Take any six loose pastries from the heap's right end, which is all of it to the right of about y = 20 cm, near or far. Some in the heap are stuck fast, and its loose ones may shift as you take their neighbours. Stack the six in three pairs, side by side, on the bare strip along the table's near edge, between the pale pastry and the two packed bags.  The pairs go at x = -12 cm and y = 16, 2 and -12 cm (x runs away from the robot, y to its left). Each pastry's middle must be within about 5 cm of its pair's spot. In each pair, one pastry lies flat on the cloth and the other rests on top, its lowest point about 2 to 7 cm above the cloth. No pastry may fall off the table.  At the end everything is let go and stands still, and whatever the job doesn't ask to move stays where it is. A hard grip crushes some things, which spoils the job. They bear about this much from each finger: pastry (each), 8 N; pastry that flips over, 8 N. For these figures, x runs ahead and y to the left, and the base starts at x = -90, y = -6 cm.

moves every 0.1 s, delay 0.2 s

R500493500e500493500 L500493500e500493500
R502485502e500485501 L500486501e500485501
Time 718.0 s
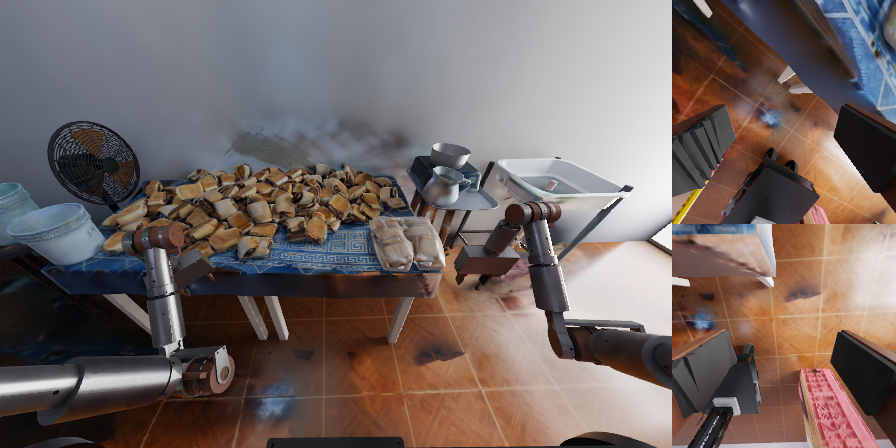C540 R616660364500600504600500498072e636635305 L387662360498596529576482563072e418643291 E500539

R502482503e499480499 L500483502e499480498
R501480502e500478498 L500481501e499478498
R501480501e500480500 L500481500e499480500
R502481501e500481500 L499481501e500481501
R502481502e501481501 L499482501e500481501
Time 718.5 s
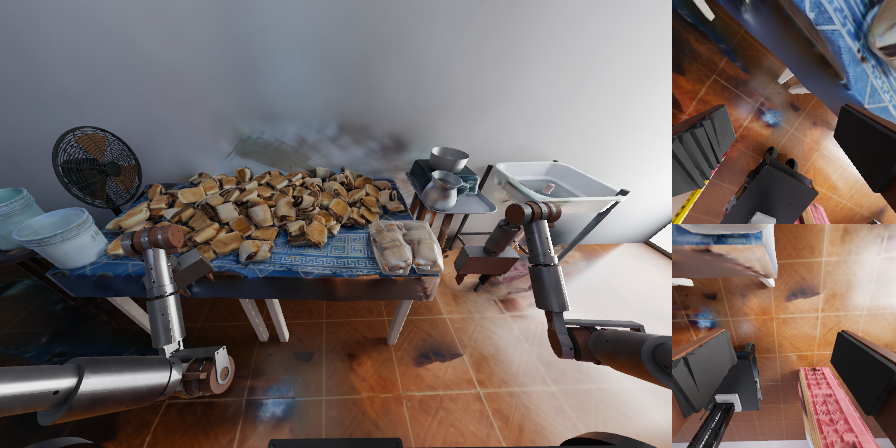C539 R611656361500600504600500497072e630632302 L383658360499596529577482562072e412641290 E500539

R501481502e501481501 L500482501e500482501
R501482503e499480499 L500483502e499480498
R502480502e499478499 L500481501e499478498
R502480502e500480500 L500481500e500480500
R501481501e500481501 L500482501e500481501
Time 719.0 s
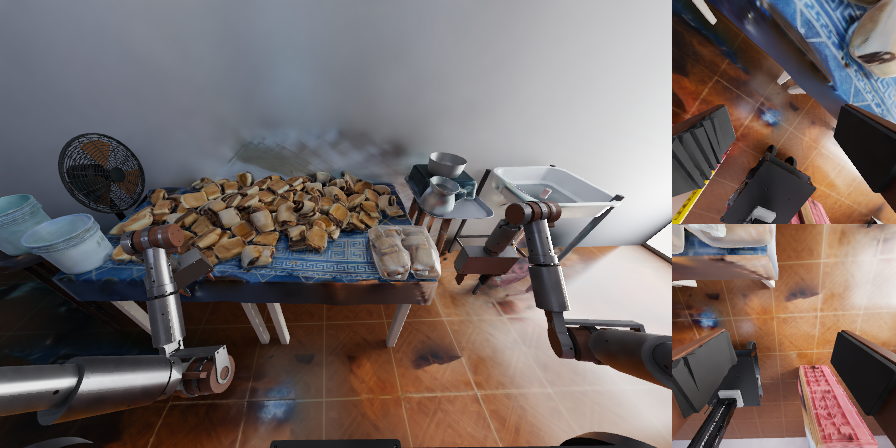C540 R613655362500600504600500499072e634631304 L385657356498596529575482563072e416639287 E500539

R502482502e500480498 L500483502e499480498
R502480502e500478499 L499481500e499478498
R501482502e500481500 L499483500e499481500
R501489502e500489501 L500490501e499490501
R502496502e500495499 L500497502e499495499
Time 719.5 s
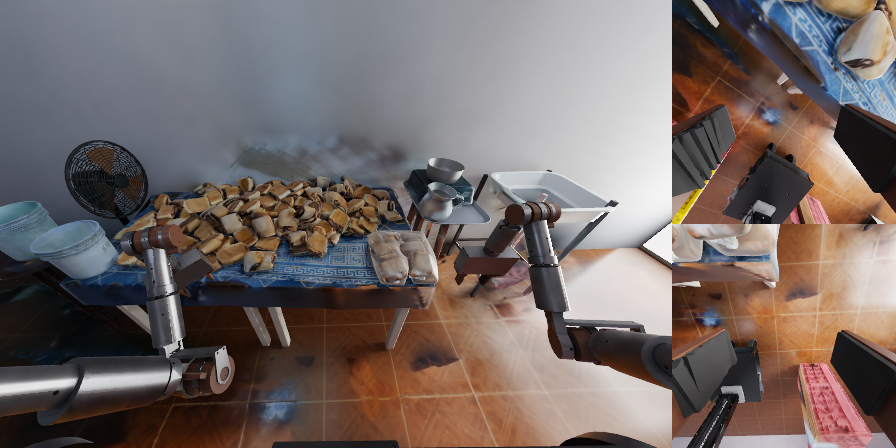C540 R611658364500600504600500499072e631635306 L383660360498596529576482563072e414643291 E500539

R502498502e499496498 Le499495497
R502498502e499496498 Le499495497
R501498502e499496498 Le499495497
Le499495497
Le499496497
Le499496497
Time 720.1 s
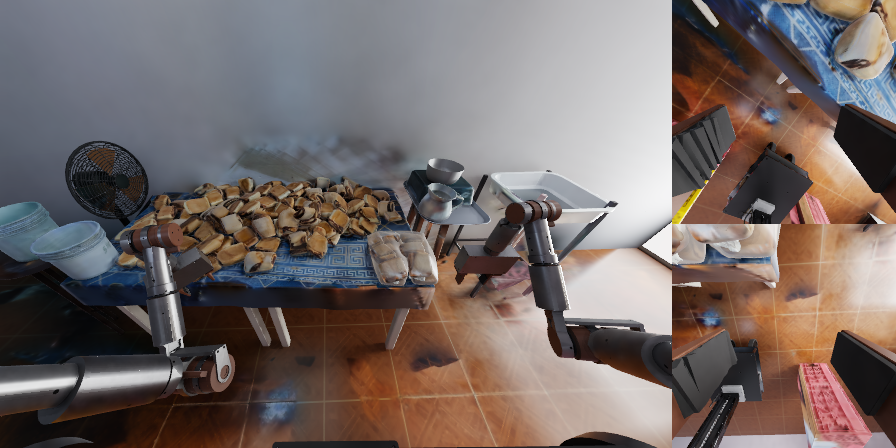C540 R611658364500600504600500499072e632634307 L383660360498596529576482563072e414642291 E500539

Le500496496
B505499498
B510498497
B515497496
B518497496
B519496496
B519496496
B519496496
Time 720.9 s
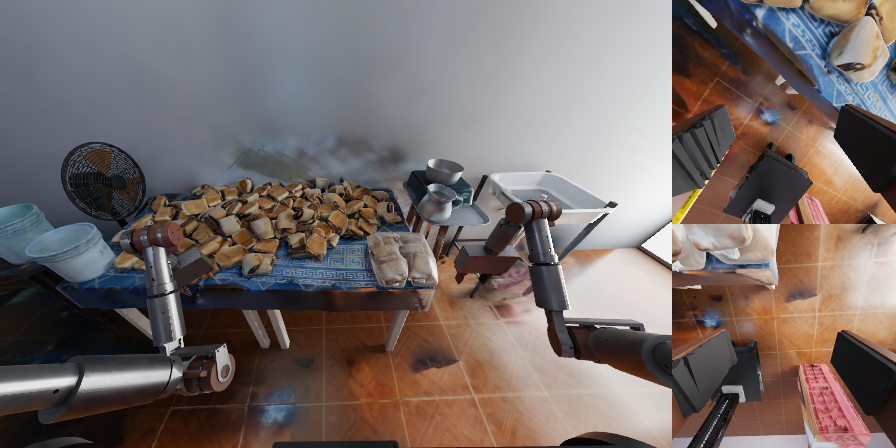C540 R613655360500600504600500498072e633632302 L385657359499596529576482562072e415640290 E500539

B519496496
B519496496
B519496496
B519496496
B519496496
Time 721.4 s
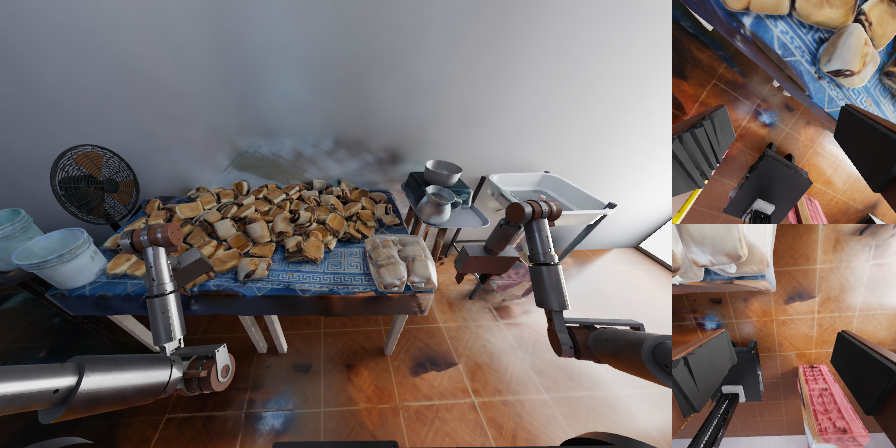C539 R618653361500600504600500499072e638629302 L390655357499596529576482563072e421637288 E500539

B519496496
B519496496
B519496496
B519496495
B519496495
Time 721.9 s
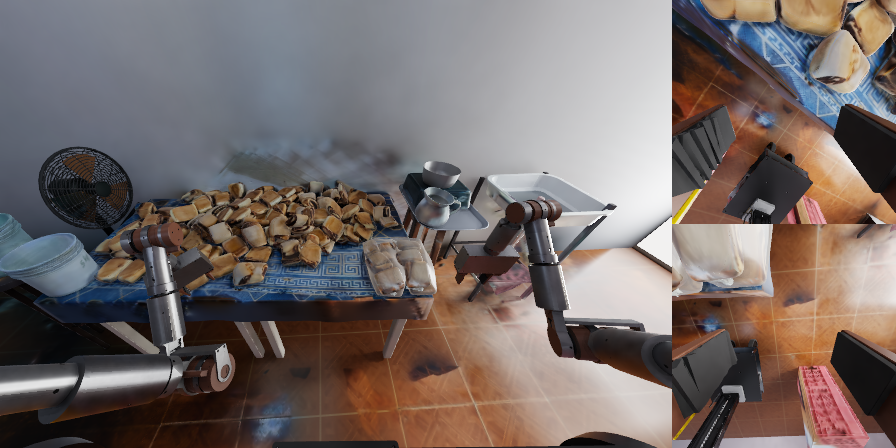C539 R612655358500600504600500498072e632632300 L384657355499596529576482562072e414639286 E500539

B519496496
B519496496
B519496496
B519496495
B519496496
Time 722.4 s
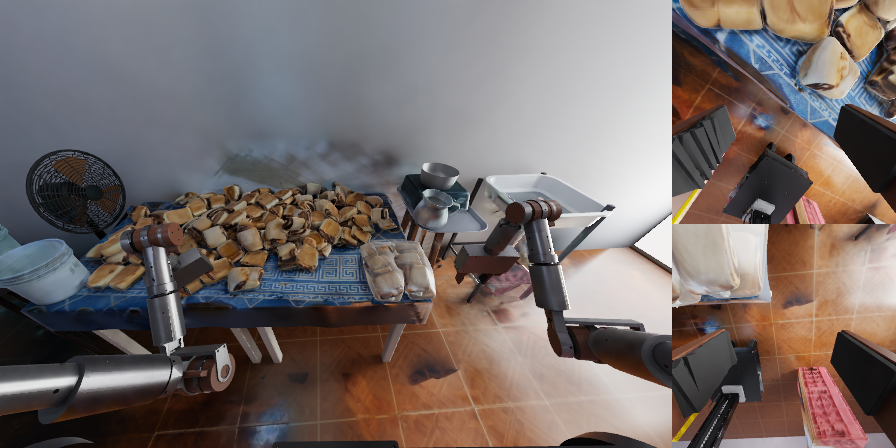C539 R616651356500600504600500498072e636628298 L388653354499596529576482562072e418635285 E500539

B519496496
B519496496
B519496496
B519496495
B519496495
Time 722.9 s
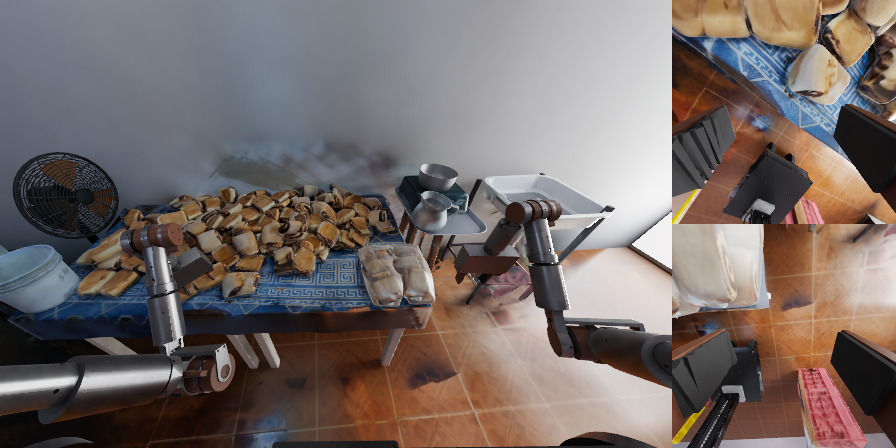C539 R612655359500600504600500498072e632632300 L384657357499596529576482562072e414639288 E500539

B519496496
B519496496
B519496496
B519496496
B519496495
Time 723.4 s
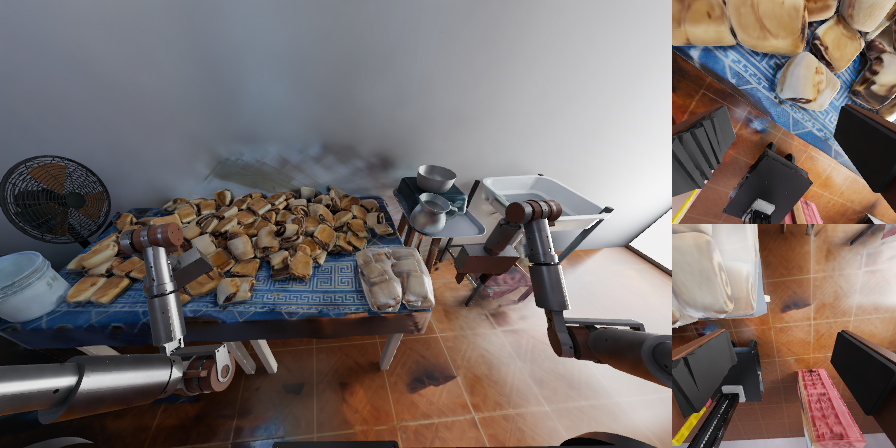C540 R612652363500600504600500499072e632629305 L384654359498596529576482563072e415637290 E500539

B519496496
B519496496
B519496496
B519496495
B519496495
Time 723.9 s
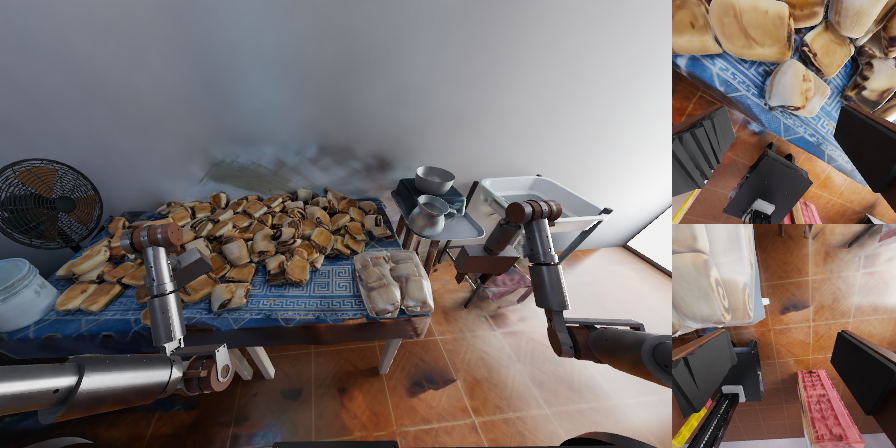C540 R613653361500600504600500498072e633630303 L385655358499596529576482563072e415638289 E500539

B519496496
B519496496
B519496496
B519496496
B519496496
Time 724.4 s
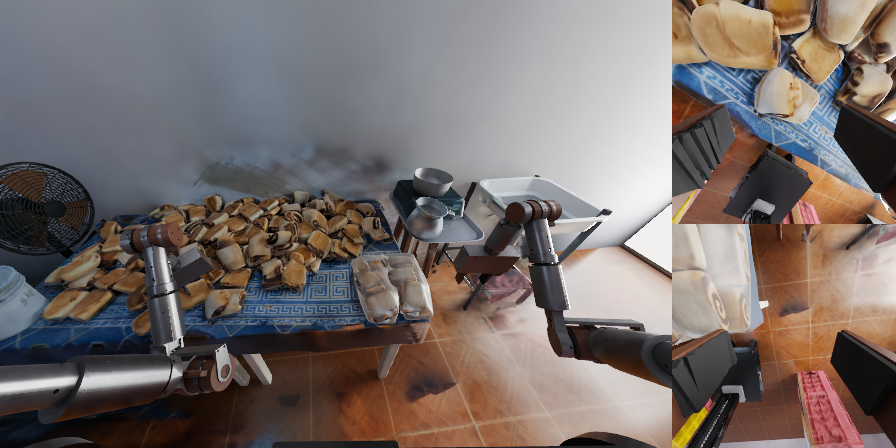C539 R612653362500600504600500498072e632630304 L385655359499596529576482562072e415638290 E500539

B519496495
B519496495
B519496496
B519496496
B519496496
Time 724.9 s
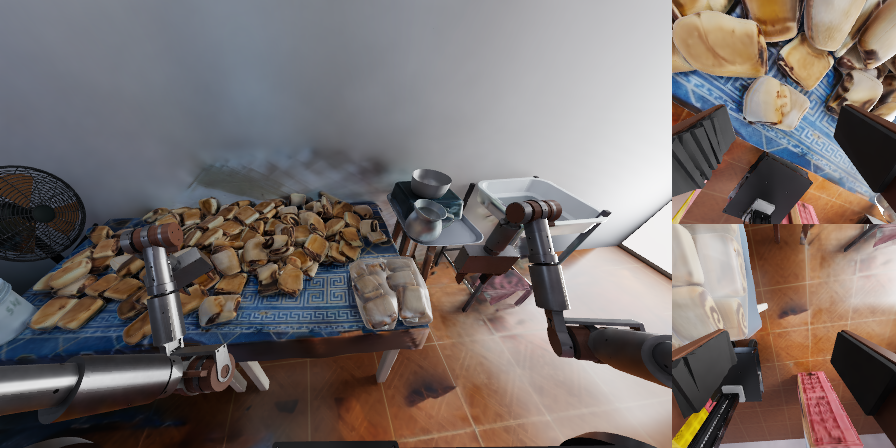C539 R614654361500600504600500498072e634631303 L386656359499596529576482562072e416638290 E500539

B519496496
B519496496
B519496495
B519497495
B519497496
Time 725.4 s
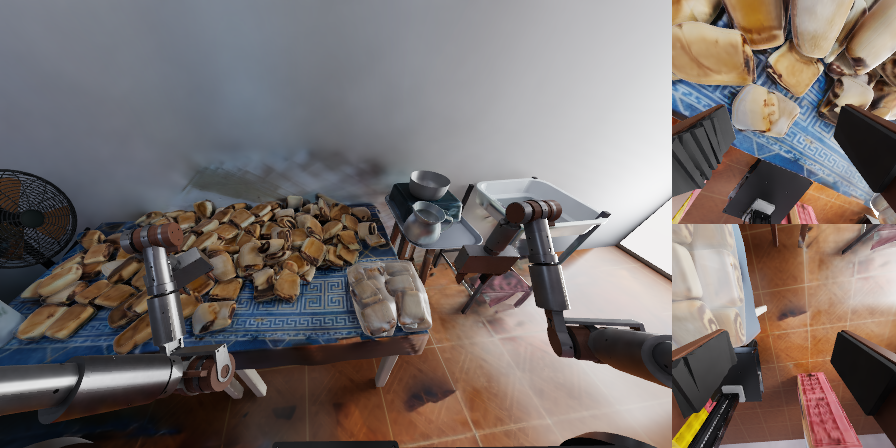C539 R614652362500600504600500498072e634629304 L386654360499596529576482562072e417637291 E500539

B519496496
B519496496
B519496496
B519496495
B519496495
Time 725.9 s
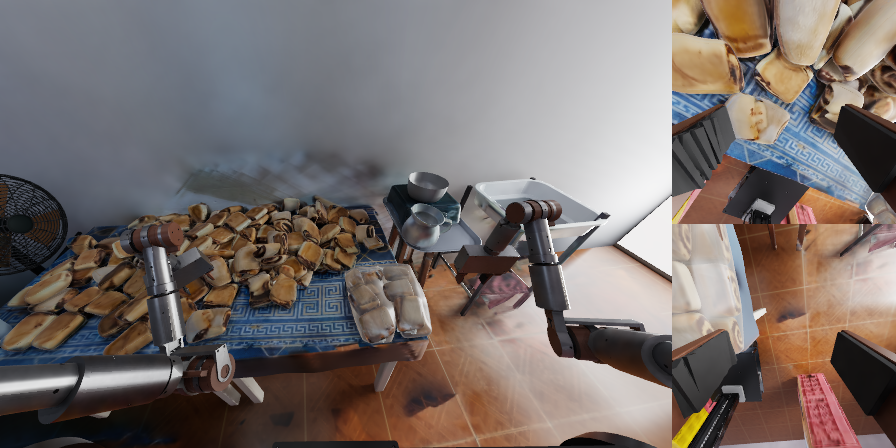C540 R613655360500600504600500496072e632631301 L386657361499596529577482561072e415639291 E500539

B519496496
B519496496
B519496496
B519496496
B519496496
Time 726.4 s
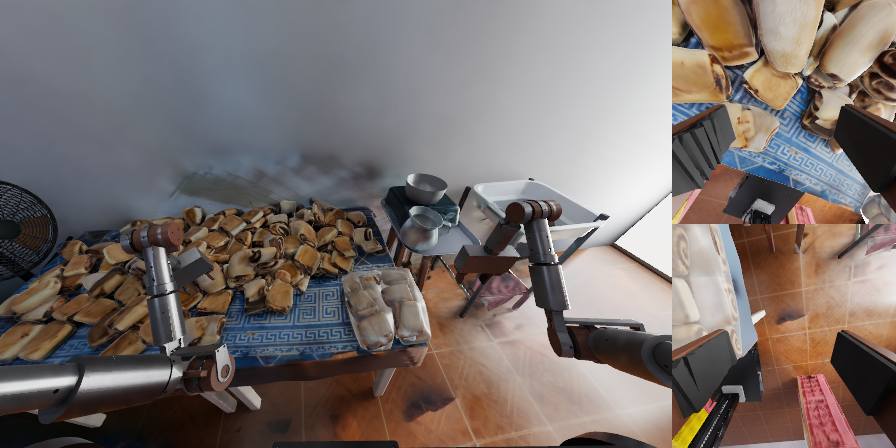C540 R615656363500600504600500499072e635632305 L387658359498596529576482563072e418640290 E500539

B519496496
B519496496
B519496495
B519496495
B519496496
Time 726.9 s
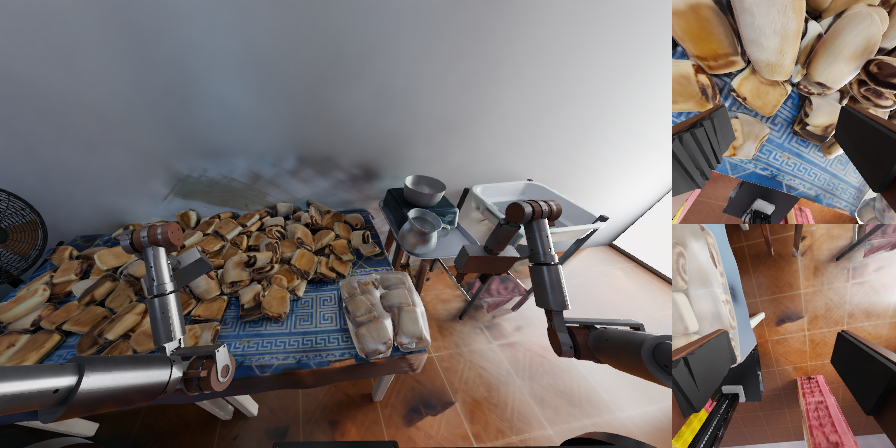C539 R610652363500600504600500497072e629628304 L382654361499596529576482562072e412636292 E500539

B519497496
B519497496
B519497496
B519496496
B519496495
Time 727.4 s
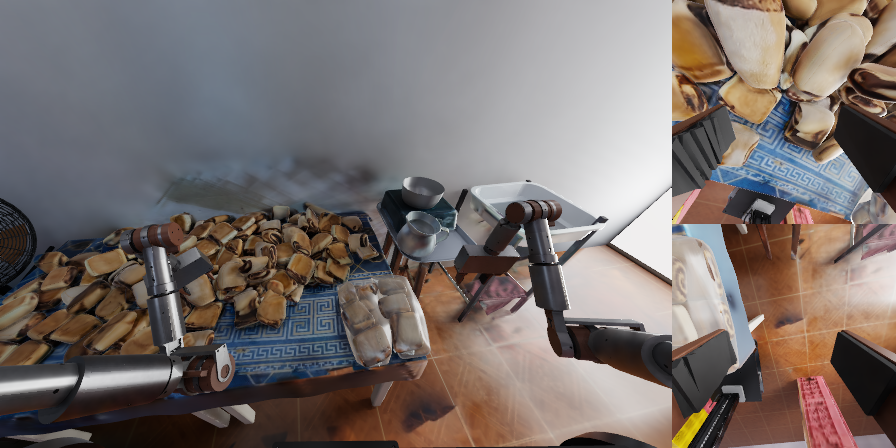C540 R618656364500600504600500498072e637632306 L390658361499596529576482562072e420640292 E500539

B519496495
B519496496
B519496496
B519496496
B519496495
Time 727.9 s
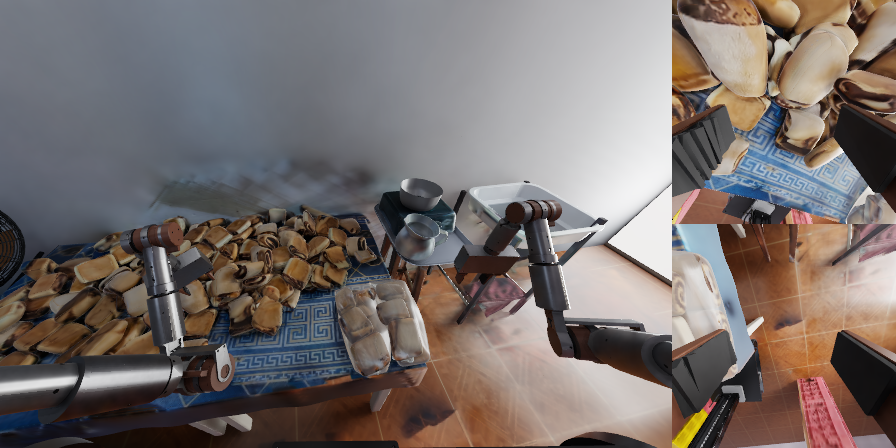C539 R614653364500600504600500498072e634630305 L387655360499596529576482563072e417638291 E500539

B519496496
B519496496
B514497497
B510498498
B505499499
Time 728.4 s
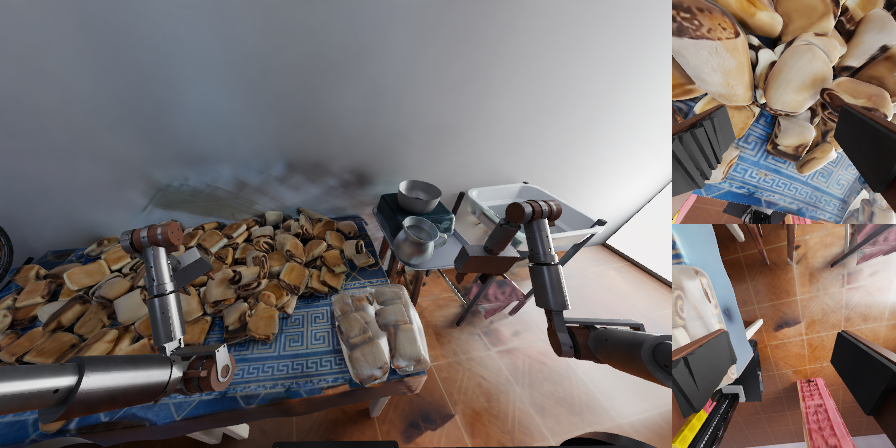C539 R613651364500600504600500498072e633628306 L386654360499596529576482563072e416636291 E500539

hold
hold
hold
L502500499499504501487
L505500499499507502487
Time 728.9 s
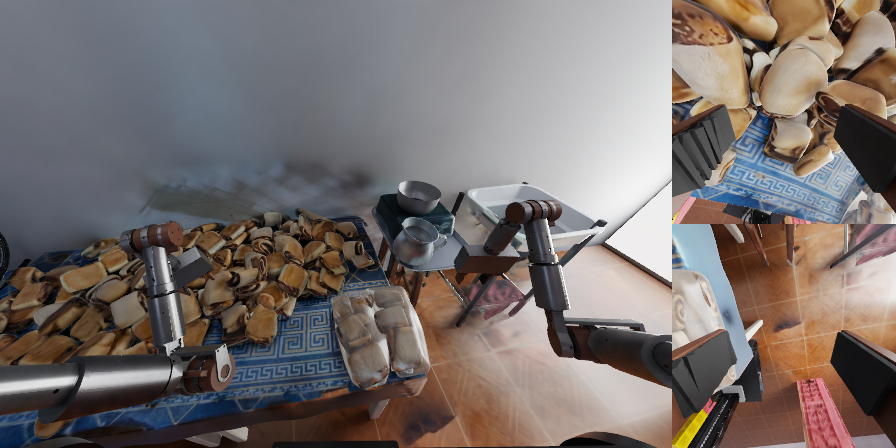C540 R613651362500600504600500499072e634628304 L385653357498596529575482563072e416636288 E500539

L509502499497515505460
L513504498496522508460e481507497
L517504498495528510472e477508497
L519505496494532512486
L519505496494533512494
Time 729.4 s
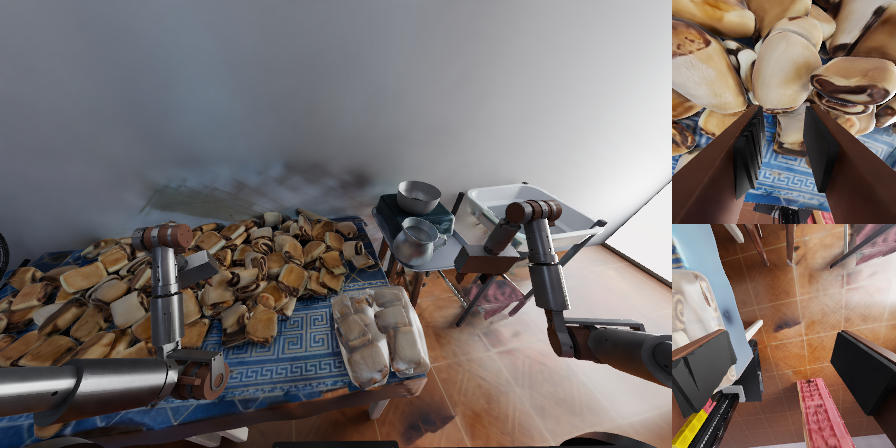C540 R613651362500600504600500499072e634628304 L391654356497597525591492541022e412637287 E500539

L519505496494533511500
L519505497494532511500
L519505496494533511500
L520505496494533511500
L519504496495533512500
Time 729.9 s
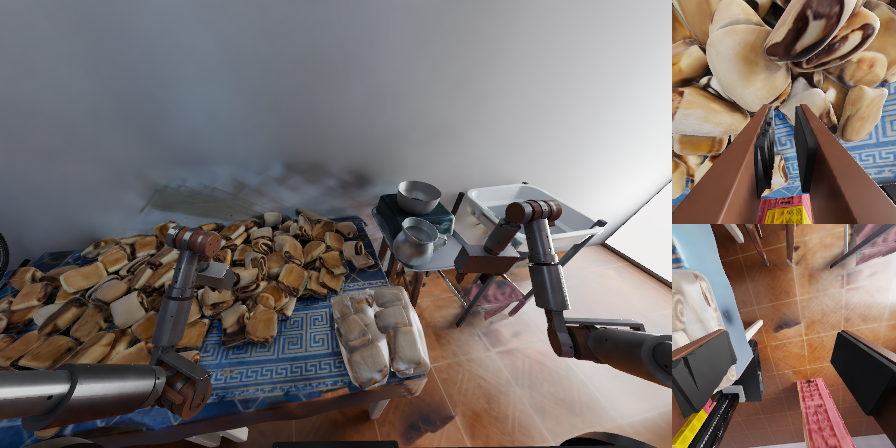C540 R613651362500600504600500499072e634628304 L401657355490598518597514479013e404639288 E500539

L519504496495533512500
L519505496494533511500
L518505496494533511500
L518505496495533512500
L518504495495533512500
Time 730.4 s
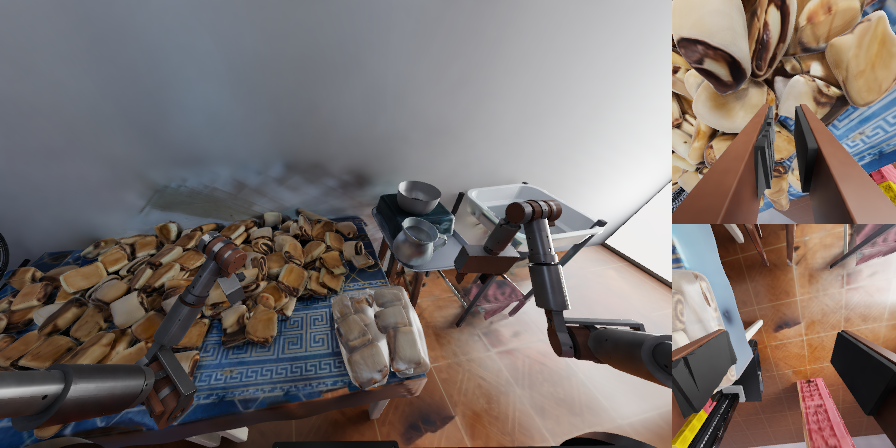C540 R613651362500600504600500499072e634628304 L412659353480597517561526425013e397639290 E500539

L517504495494532512500
L516504495494532513500
L515504495493532513500
L513505495493532514500
L512505495493531514500
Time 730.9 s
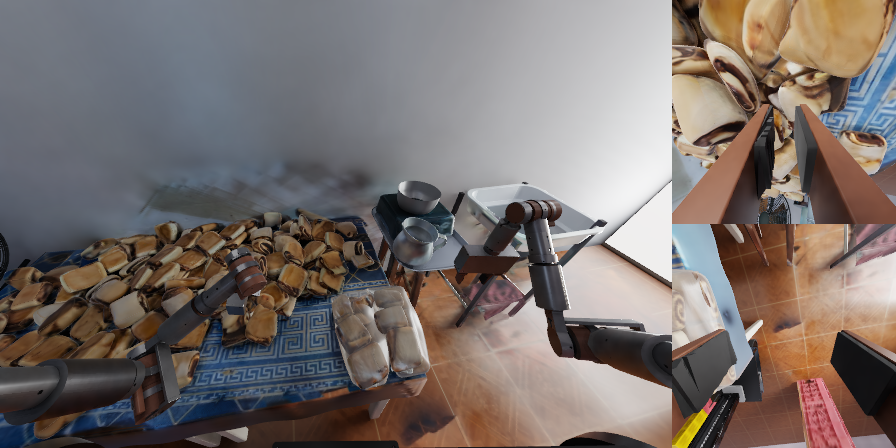C540 R613651362500600504600500499072e634628304 L422662350470593521499522402013e392636295 E500539

L508507496493527513500
L505509498494523512500
L499514501496516509500
L494518505498510505500
L492517505499504503500e495506491
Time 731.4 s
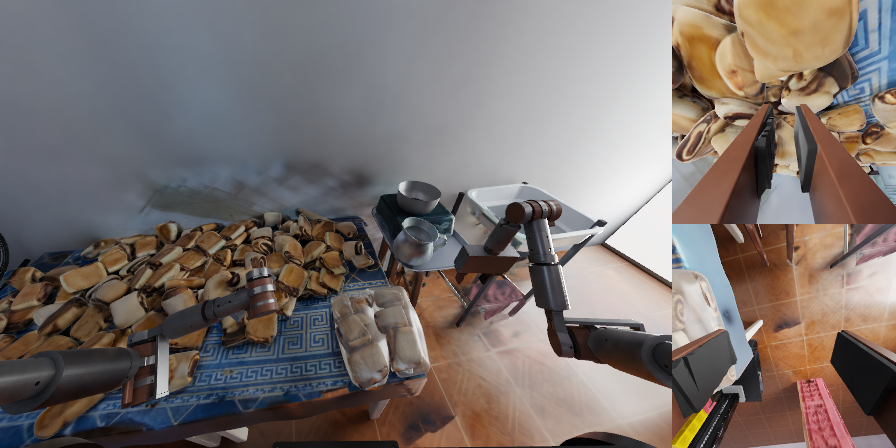C540 R613651362500600504600500499072e634628304 L427667348461588527448503415013e389632301 E500539

L492514504e499509487
L497508501
L499502500
hold
hold
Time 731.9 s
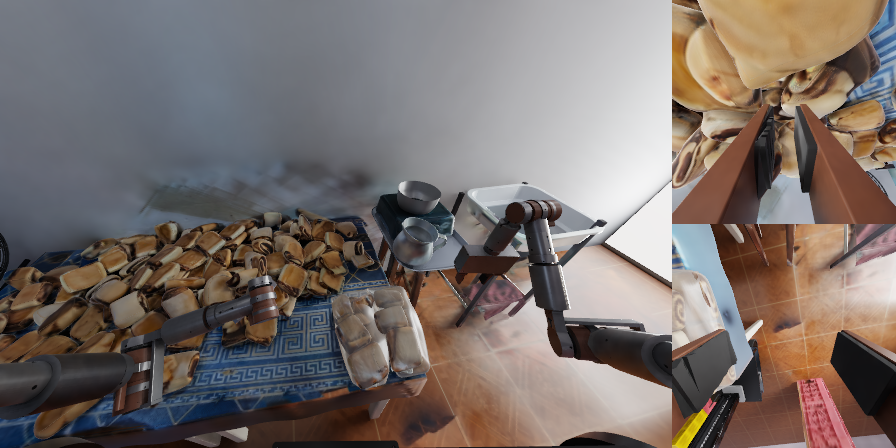C540 R613651362500600504600500499072e634628304 L424673350459587528443500418013e386634299 E500539

hold
L498505502
L496510503
L493517504
L492521506e496508487
L496520502e502510485
L501518497
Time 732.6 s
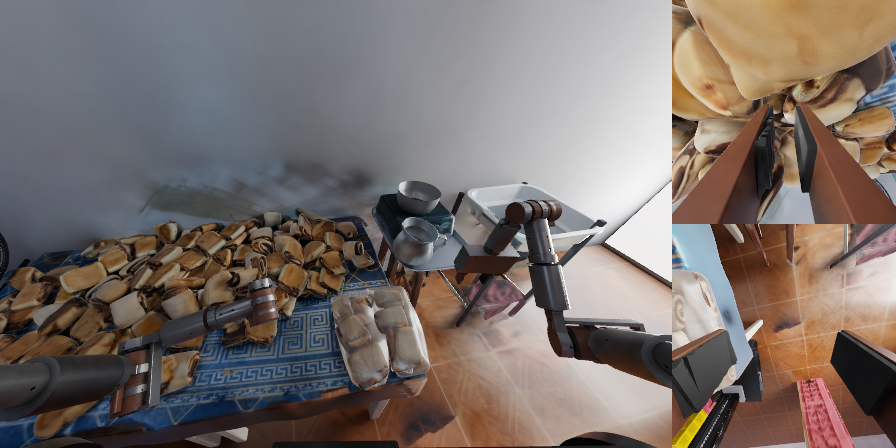C540 R613651362500600504600500499072e634628304 L422679352460587529443500418013e385635297 E500539

L508514493
L512512490
L514513490e515509485
L513514491e516510483
L515512489
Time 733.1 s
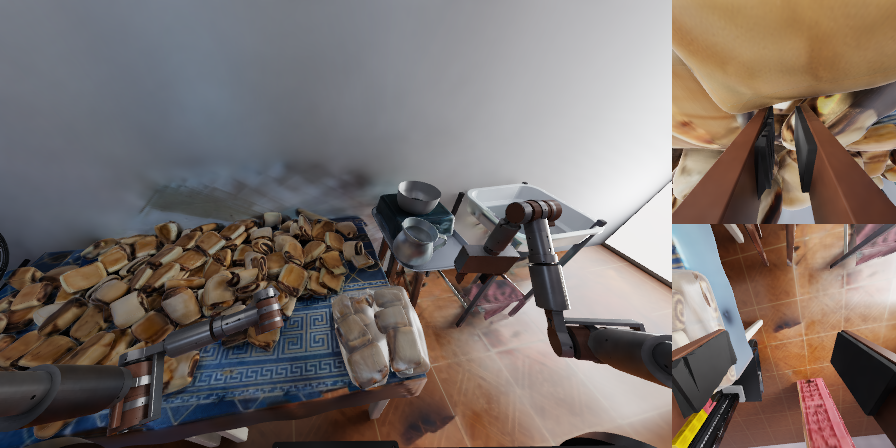C540 R613651362500600504600500499072e634628304 L425687350459587529443500418013e388638292 E500539

L515509488
L514507490499501498500
L511507491497501496500e508506488
L508504493493500490500e502505489
L507502494489499485500
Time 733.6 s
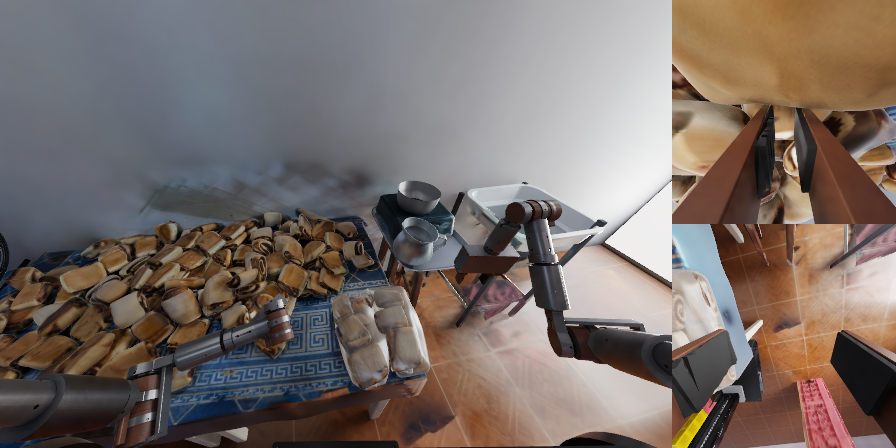C540 R613651362500600504600500499072e634628304 L432693345461588528442500418013e394641286 E500539

L507501496488499483500
L507501495488499483500
L506501495488500484500
L506501495489500485500
L509500493494499491500
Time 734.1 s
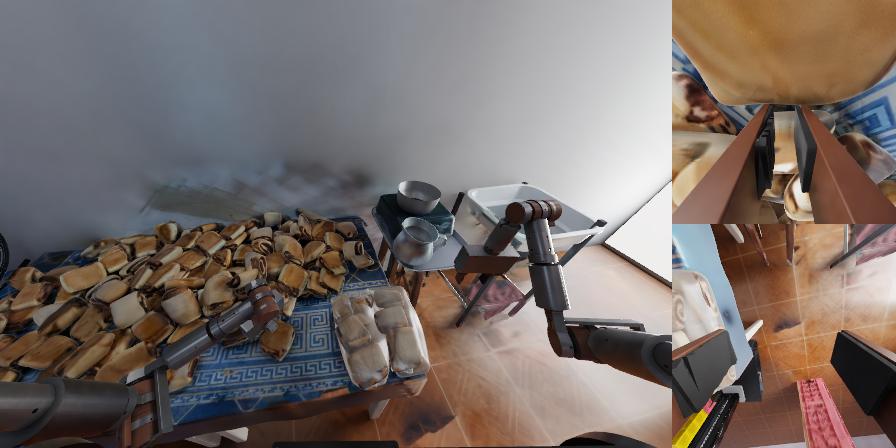C540 R613651362500600504600500499072e634628304 L437694341488599509442500418013e392643283 E500539

L513499491497499496500
L513499491
L512499492
L503500497
L495501503
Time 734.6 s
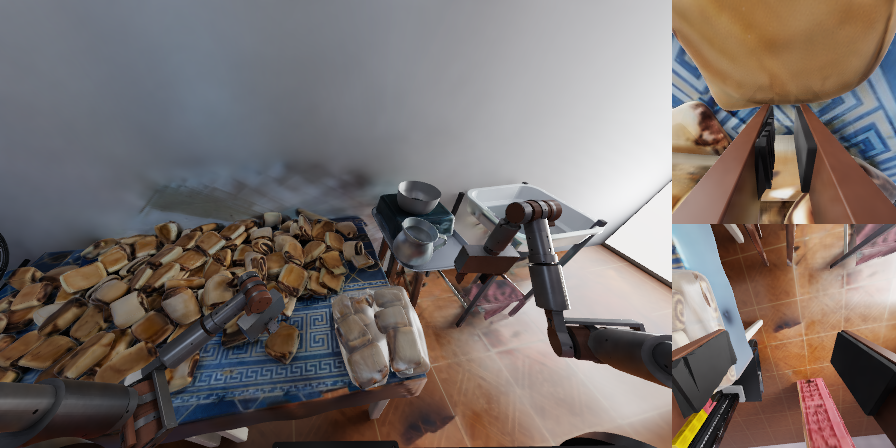C540 R613651362500600504600500499072e634628304 L442694338500600500443500418013e392643282 E500539

L496500503
hold
hold
hold
L500504501500502500500
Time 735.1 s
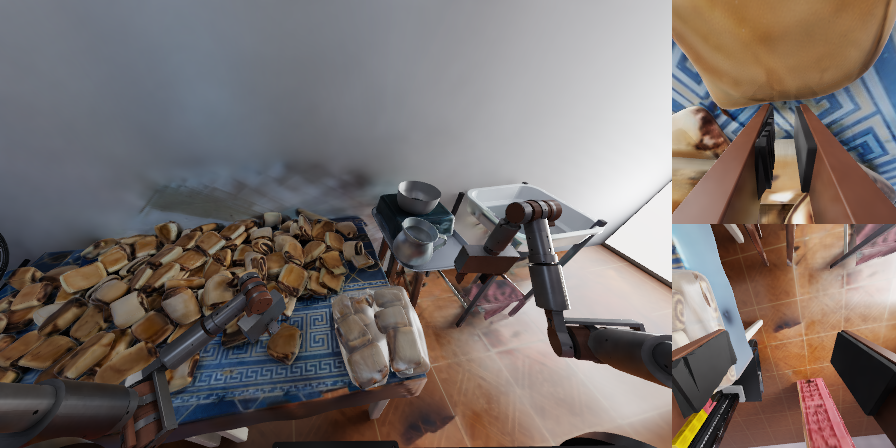C540 R613651362500600504600500499072e634628304 L442694337500600500443500418013e392643282 E500539

L500508501500504500500
L499510501500505500500
L499509501500505500500
L503505497500502500513
L508501493500500500513
L517499486500500500518
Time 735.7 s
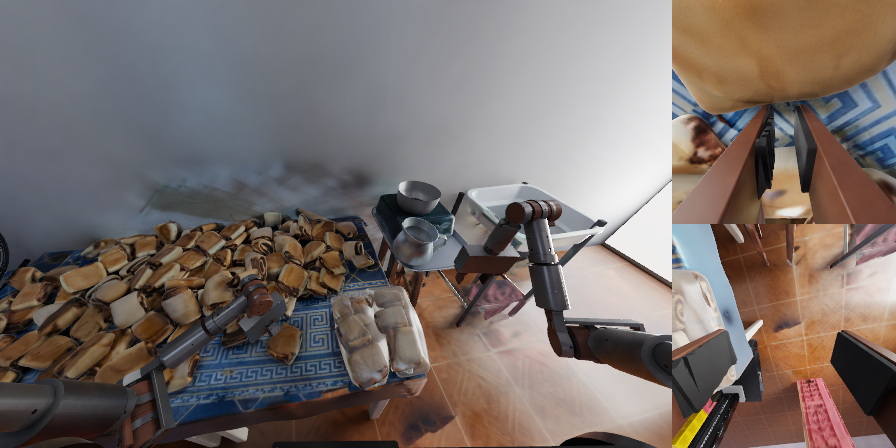C540 R613651362500600504600500499072e634628304 L442698338500600500437501422018e391643282 E500539

L524498480500500500514
L527498478
L527498478
L527498477
L527497477
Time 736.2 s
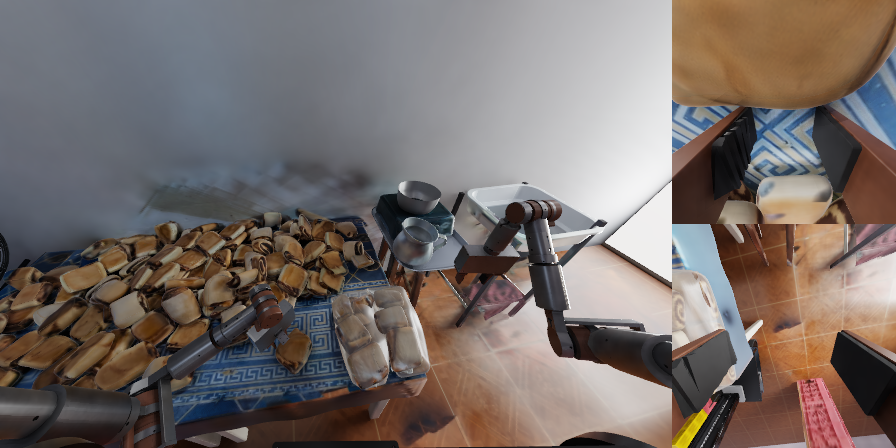C540 R613651362500600504600500499072e634628304 L452698330500600501438501422040e397645278 E500539

L527497478
L526498478e511499500
L520498484e505498504
L513498490
L506498495
